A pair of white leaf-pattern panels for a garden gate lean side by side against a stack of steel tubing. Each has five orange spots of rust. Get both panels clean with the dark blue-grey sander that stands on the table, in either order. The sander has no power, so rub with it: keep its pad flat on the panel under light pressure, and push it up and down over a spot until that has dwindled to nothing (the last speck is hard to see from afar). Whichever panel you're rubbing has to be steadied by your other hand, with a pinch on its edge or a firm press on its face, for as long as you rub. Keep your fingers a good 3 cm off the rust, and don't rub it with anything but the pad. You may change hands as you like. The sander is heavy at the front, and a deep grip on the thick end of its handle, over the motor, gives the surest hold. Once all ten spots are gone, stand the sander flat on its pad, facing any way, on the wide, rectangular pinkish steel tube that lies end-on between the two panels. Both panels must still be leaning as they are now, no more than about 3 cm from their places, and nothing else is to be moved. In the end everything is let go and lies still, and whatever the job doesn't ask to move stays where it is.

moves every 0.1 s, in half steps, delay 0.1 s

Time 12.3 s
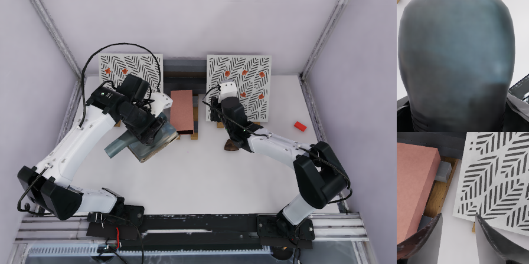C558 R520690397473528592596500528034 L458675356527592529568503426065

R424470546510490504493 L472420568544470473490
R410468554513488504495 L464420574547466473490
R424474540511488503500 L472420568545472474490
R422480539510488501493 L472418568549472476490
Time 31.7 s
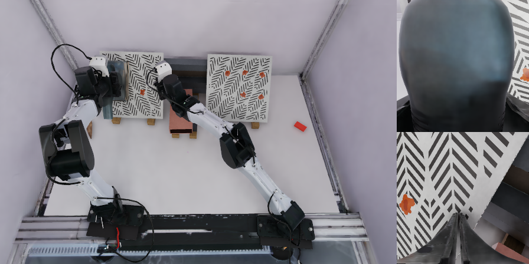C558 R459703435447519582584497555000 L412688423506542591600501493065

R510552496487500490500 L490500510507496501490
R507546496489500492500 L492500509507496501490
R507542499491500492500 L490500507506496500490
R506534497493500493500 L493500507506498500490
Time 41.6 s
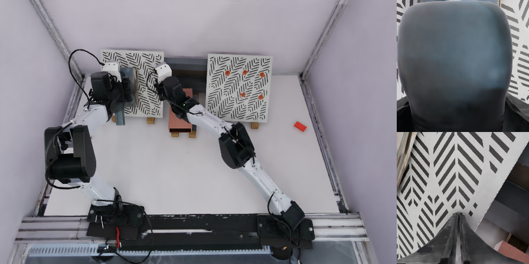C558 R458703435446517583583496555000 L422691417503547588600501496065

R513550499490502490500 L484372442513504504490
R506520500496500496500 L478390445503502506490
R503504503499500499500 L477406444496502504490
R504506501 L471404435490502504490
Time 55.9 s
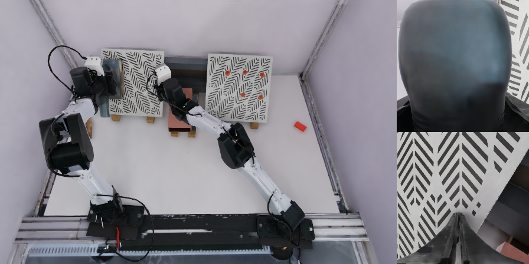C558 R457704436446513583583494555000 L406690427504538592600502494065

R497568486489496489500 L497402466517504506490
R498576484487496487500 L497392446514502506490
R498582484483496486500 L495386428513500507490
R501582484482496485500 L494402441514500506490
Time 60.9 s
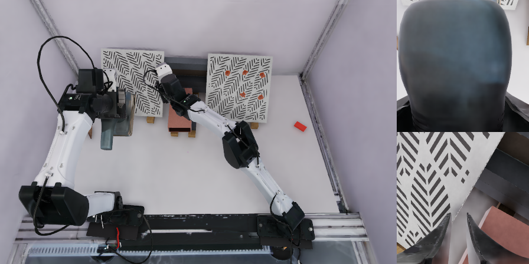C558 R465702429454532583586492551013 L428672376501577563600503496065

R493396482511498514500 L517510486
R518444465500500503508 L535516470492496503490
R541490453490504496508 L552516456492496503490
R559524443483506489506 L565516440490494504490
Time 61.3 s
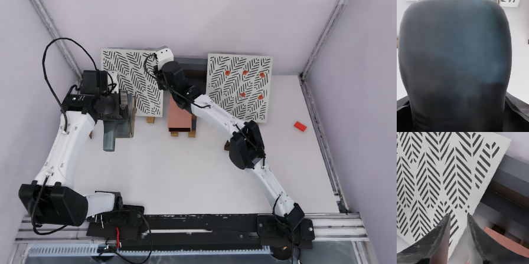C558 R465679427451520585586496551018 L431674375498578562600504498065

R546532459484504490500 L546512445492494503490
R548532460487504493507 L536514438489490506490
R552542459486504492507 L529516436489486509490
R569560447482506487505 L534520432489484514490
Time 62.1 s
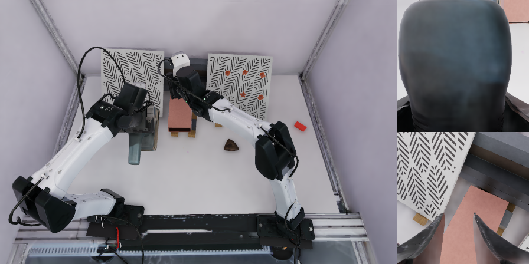C558 R481676411455529585588498547031 L452677364500581558600502497065

R562552466486506489500 L508524441487484521490
R566548467486506489507 L508530443485482521490
R570556463483508489507 L507532448486480526490
R583570453479508485505 L510532445487480530490
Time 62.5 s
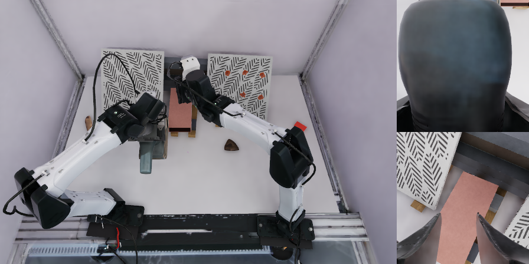C558 R489673404457531585589499546038 L462680357500583556600501499065

R569566464480506486500 L500522452489486528490
R570562463480506486507 L501520456492486526490
R575568459479506485507 L500516463495484525490
R585580446474506480505 L508520463496484527490
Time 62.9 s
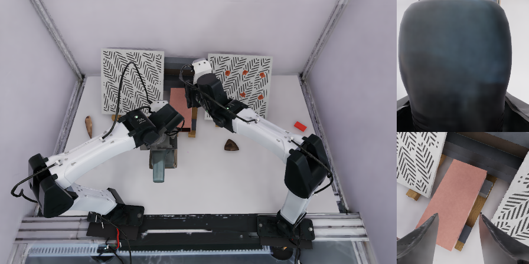C558 R499672397459533585590500543045 L471685351498586551600501501065

R568578457476506482500 L498514467496488527490
R568574457477506483507 L500516475499490524490
R570578454474506483507 L500516480500490523490
R586588444472506480505 L510524482502492521490
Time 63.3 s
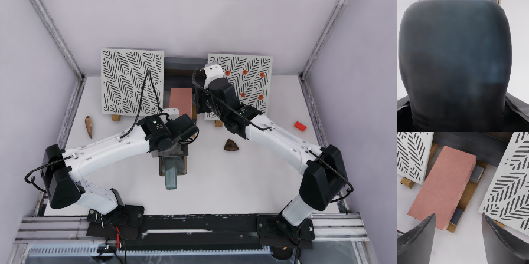C558 R508671390462536585591501541051 L479690347497588548600501504065

R570580457473504482500 L501518484502494524490
R570574454474504483508 L507520487502494521490
R569578450473502482508 L507520490503494520490
R577590439469502480505 L515526487502494518490
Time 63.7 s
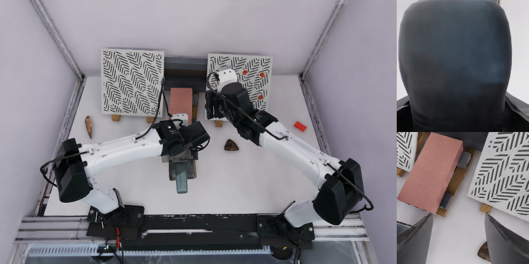C558 R519671384466539585593501537058 L488696345498588547600499506065

R562586449470502482500 L503520489503496520490
R561580450470502482507 L507520487502496518490
R563584447467500482507 L510520487503496517490
R577590439466502480505 L518526487500496517490
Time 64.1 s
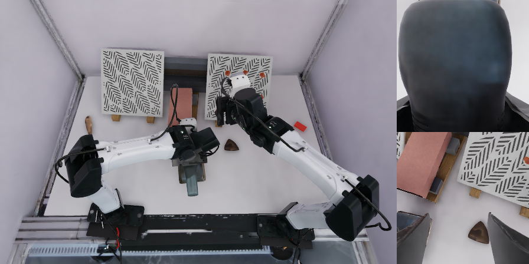C558 R528670377469542585594500534064 L496701344500588547600496507065

R563588447467500482500 L507522484502498518490
R560582444469500483507 L487508487502498521490
R560584444467498482507 L466492492502498521490
R569590439463500480505 L453486493502498524490
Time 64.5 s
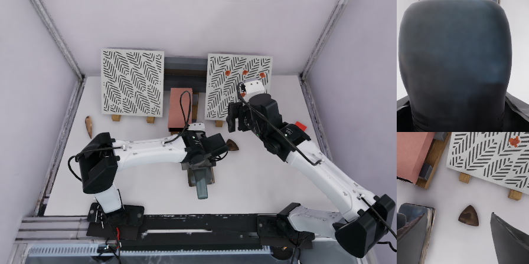C558 R538670370472546584595501531071 L503707343503588547599493507065

R558586447466498480500 L450486493503498525490
R548582452467496482507 L450486493502500527490
R541586456466494480507 L449488495502498527490
R539588460466496480505 L448492493502498527490
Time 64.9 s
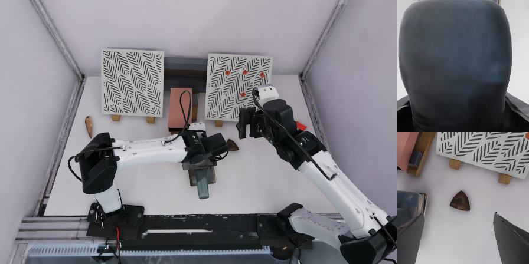C558 R546670364474548584596501528075 L504706343503588547599492508065

R535584464467494482500 L445502490500500528490
R529580467470494482500 L446508489497500525490
R524580473470494482500 L453508488494500523490
R520578474472494483500 L462508490496500518490
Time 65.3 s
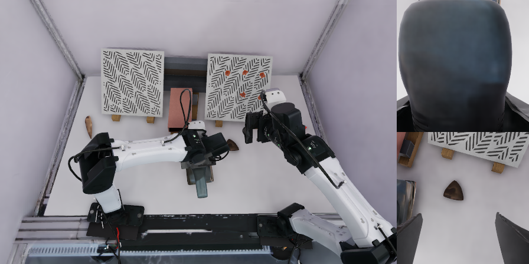C558 R552671359477552582596501527079 L502704344499587549600497508065

R517578477472494483500 L469506492497500514490
R520576477472494483500 L479506493497500511490
R518574479473494485500 L484504496499500507490
R515574482473492485500 L490504496
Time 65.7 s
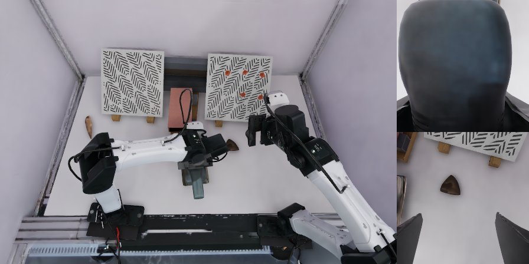C558 R555672357478553582597500526079 L499704343494587548600502508065

R508574486474492486500 L494504497
R504574490474492486500 L497504497
R501574490474492486500 L497504497
R503572491474492486500 L499504499
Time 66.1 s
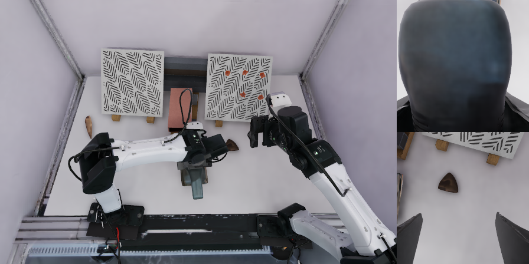C558 R556672356478554581597500526079 L498704343493587548600503508065

R503572491474492486500 L497504500
R501564493477494489500 L497504500
R500540494484496493500 L497504500
R500520497493498496500 L497502500
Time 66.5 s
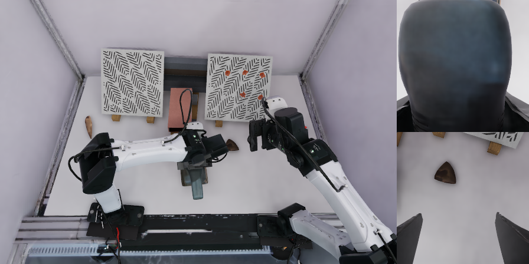C558 R557678354478560577596498528079 L498704342493587548600503508065

R500504500 L497504500
R500494500 L497502500
R501492501 L497502500
R500492500 L497502500
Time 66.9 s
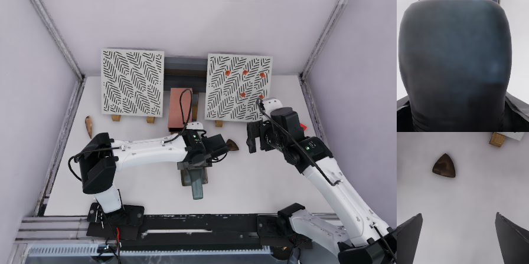C558 R556682354479565573595497530079 L498704342493587548600503508065

R500494500 L497504500
R501494501 L497502500
R500496503 L497502500
hold
hold
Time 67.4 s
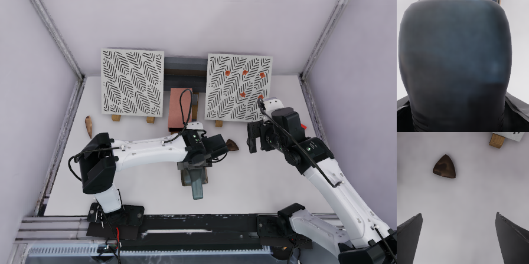C558 R557681354479564574595497530079 L498704342493587548600503508065

hold
L501528499499500499490
L506554497497502497490
L506562497
L511556500496502496490
L516542498494502494490
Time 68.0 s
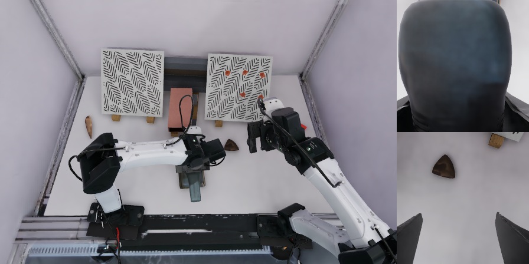C558 R557681354479564574596497529079 L496711342491588547599506508065

L517536494494502494490
L510538487490502499490
L504544482486502500490
L500548477483502503490
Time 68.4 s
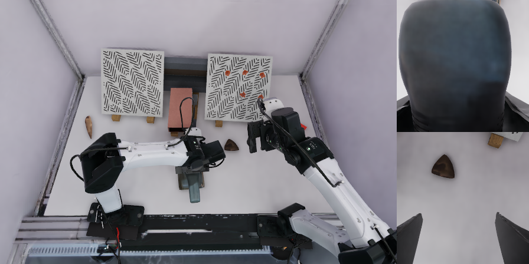C558 R557681354479564574596497529079 L496713342491588547599507508065

L496552473482502504490
L496552473482502504517
L497552475482502504517
L497552475482502504516
L497548472480502506500
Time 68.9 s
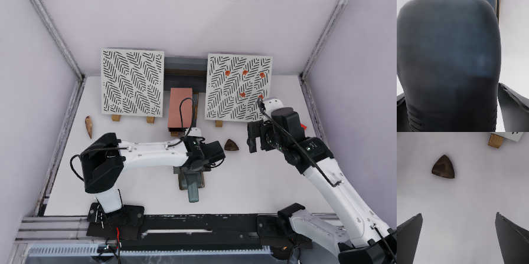C558 R557681354479564574596497529079 L495713342491587548599507508079

L490550468477502509500
L490550468477502509500
L490546468479502507500
L493512462480502506500
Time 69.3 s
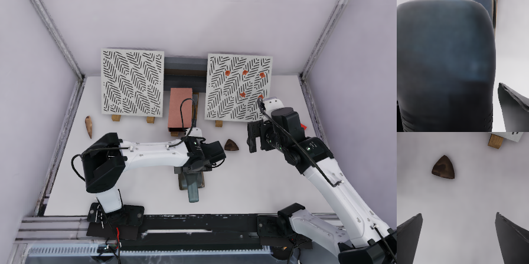C558 R557681354479564574596497529079 L496714343491587549600506508080

L497484458480502506500
L500454452482500504500
L503446455483500503500
L505426460487500499500
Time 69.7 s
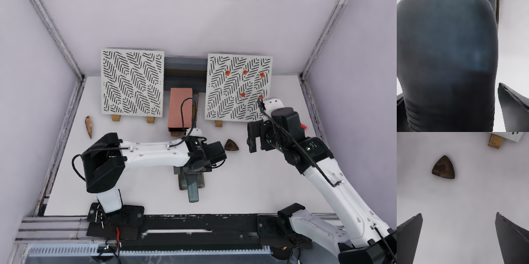C558 R557681354479564574596497529079 L496712341489587547599508508081

L503414463489500497500
L501396465491498494500
L501408467490498493500
L481410479494498492500
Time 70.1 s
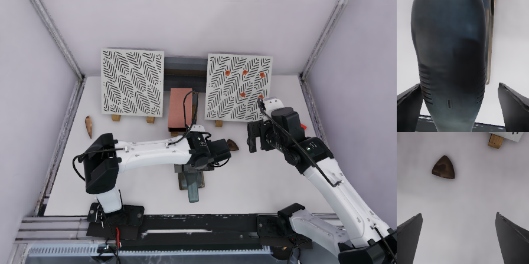C558 R557681354479564574596497529079 L497702339488588547599510507081

L459412490496498490500
L442408499499500490500
L449418500500500492500
L439434516501502493500
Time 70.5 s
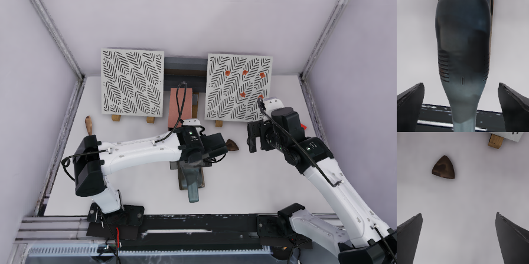C558 R557681354479564574596497529079 L495693338491587548599506508081

L431452524503506497500
L417462536506508500500
L431474524504508501500
L437488527504510501500
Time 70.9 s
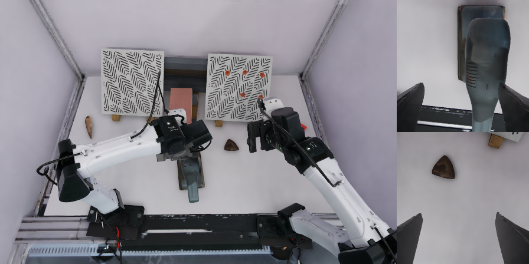C558 R557681354479564574596497529079 L483685343492586551599503510081

L441502531506514500500
L428512541507514501500
L445504536507514499500
L454498538508516494495
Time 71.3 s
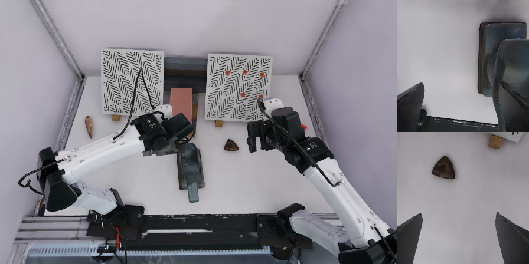C558 R557681354479564574596497529079 L471686349491584554599505509081

L454502541508518494495
L442508547510518496500
L461502534507518493500
L468500536508522491500
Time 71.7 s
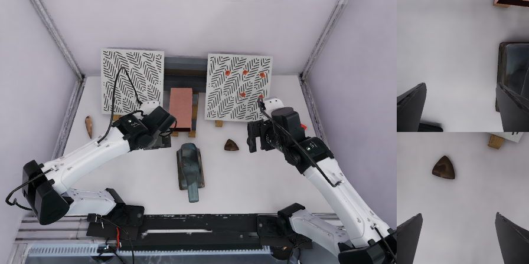C558 R557681354479564574596497529079 L461688355489581558599506509076

L468504541510524490500
L454510547510522490500
L469504540510522490500
R472506495497502500500 L476498544513526490495
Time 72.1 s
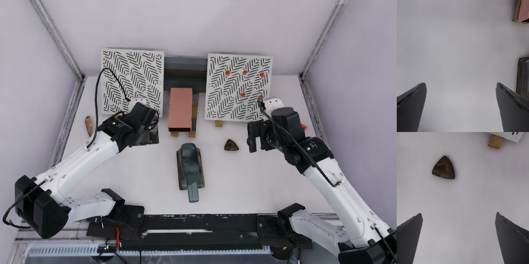C558 R557681354479564574596497529079 L450690361490578561599507508076

R443512489497504500500 L478498548513528490495
R418516486497508500500 L462502555515526490500
R436514488500510500500 L473496547514524489500
R445510493501518501500 L479494550517528489500
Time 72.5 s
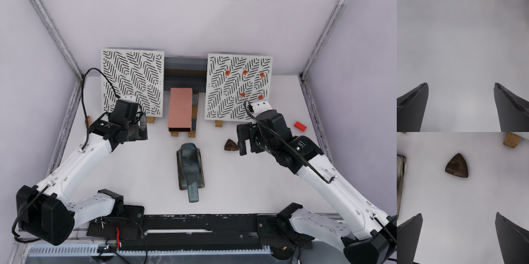C558 R547683352477566572595497532079 L439693368490576564600507507072

R445506496504520501500 L478492554520530489500
R429508495503520500500 L462496561521528490500
R441508495503516500500 L475494554520528491500
R445510496503518500500 L482498558520530491500
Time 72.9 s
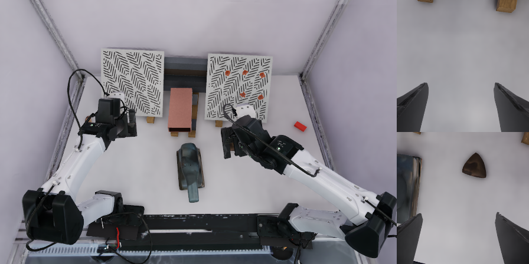C558 R535685350480566572596497529079 L429695373492573568600506505072

R443508495503520500500 L482506561520530491500
R428510491503518500500 L468514567521528493500
R445512490501516499500 L478508557521524493500
R453520490501518496500 L485512558524526493492
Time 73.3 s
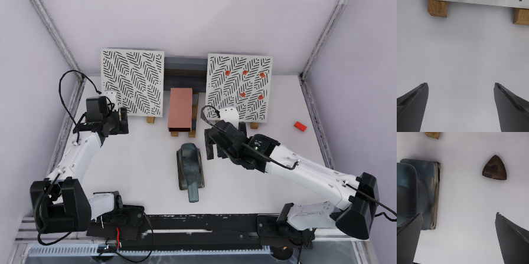C558 R524686349482566573597499525079 L421699379495572570600505503072

R455520489500518494500 L488516561524526493492
R442522488501516493500 L479528564524522493495
R455524486500514492500 L485522555521520493500
R472530489500514492500 L492512554524520493500
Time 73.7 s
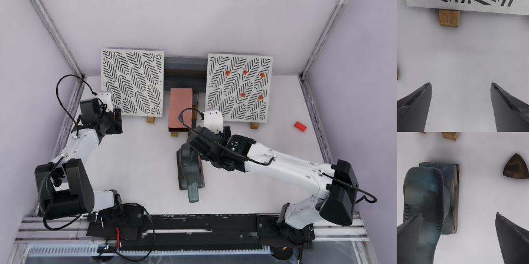C558 R510689347485566574598500520079 L413708385497570572600504501064

R486528494500514492500 L495500554525520494500
R489526497501512490500 L495498551525520494500
R490528496501510490500 L499500544521520496500
R494524494501508490500 L503496537520518494500
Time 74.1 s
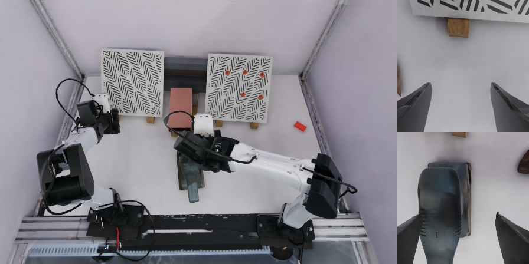C558 R504693347488566574599501515079 L409713389498567574600504500064

R500520494501506490500 L507492535520518494500
R501516496501506490500 L509490531517518494500
R501514496501504490500 L509492528517518494500
R503516494503504489500 L509492525514518494500
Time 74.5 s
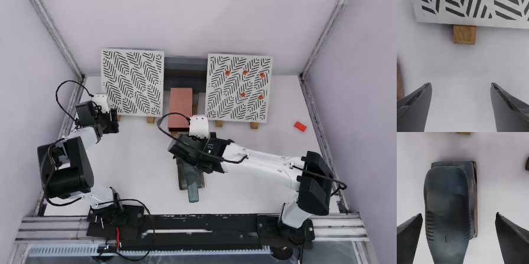C558 R501695347490567574599501513079 L407715392498565576600504499064

R504516493503504489500 L509492525514516494500
R508514494503504489500 L511490523514516494500
R510510496503504489500 L514484523514516494500
R514506497503502489500 L516480518514516494500
